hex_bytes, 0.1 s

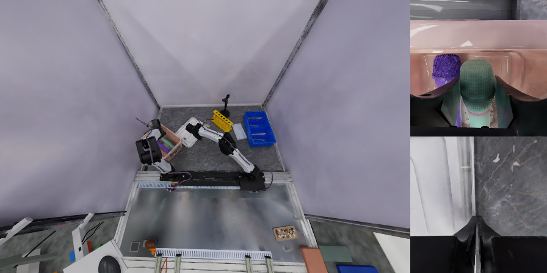R -82 929 518, 18 85 49, 78 18 -61, 3. L -442 893 506, -48 79 37, 63 2 77, 45. Camera 955, -3 87 49, 100 4 0

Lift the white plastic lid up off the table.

8037FE8057F87FD7FFFFF800800800800800800FFF
